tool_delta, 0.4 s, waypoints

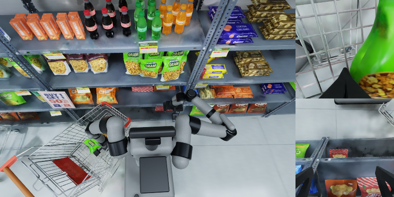R 184 1059 500, -3 100 -1, -100 -3 -4, 89. L -364 1431 332, -24 96 15, -71 -28 65, 0. Camera 1043, 1 87 49, 100 -1 0

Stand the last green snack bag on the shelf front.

L489506499498499499500
